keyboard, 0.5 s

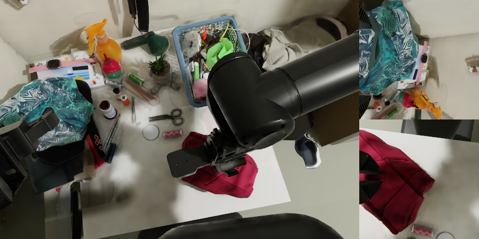R 94 670 104, -2 100 -4, -33 3 94, 10. L -327 555 181, -19 75 64, 93 -7 36, 94. Camera 820, 0 95 31, 100 0 0

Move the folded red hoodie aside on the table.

R> a96 f10 s29 i1 e40 l1 x10 L> a3 r12 w52 k13 q16 l4
